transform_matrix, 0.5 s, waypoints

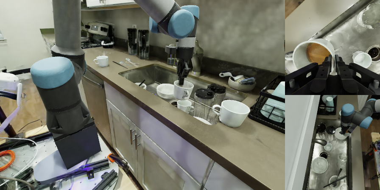R 483 -142 91, -6 -7 -100, 58 81 -9, 8. Camera -41 -499 362, 54 68 -50, 78 -63 0
matrix: -0.813 0.579 -0.058 0.483 0.582 0.810 -0.075 -0.142 0.004 -0.095 -0.996 0.091; gripper: 0.008

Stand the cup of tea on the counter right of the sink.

matrix: -0.907 0.419 -0.040 0.402 0.421 0.903 -0.089 -0.314 -0.001 -0.097 -0.995 0.214; gripper: 0.000
